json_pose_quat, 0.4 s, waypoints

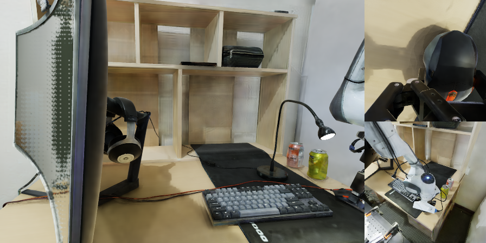R 436 -218 37, 17 13 -98, -32 94 7, 67. Camera 23 414 351, 97 -16 -15, -16 -99 1
{"arm": {"position": [0.436, -0.218, 0.037], "rotation": [0.096, -0.160, 0.981, 0.051], "gripper": 0.067}}

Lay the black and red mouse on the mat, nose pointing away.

{"arm": {"position": [0.423, -0.172, 0.043], "rotation": [0.110, -0.024, 0.993, 0.040], "gripper": 0.030}}
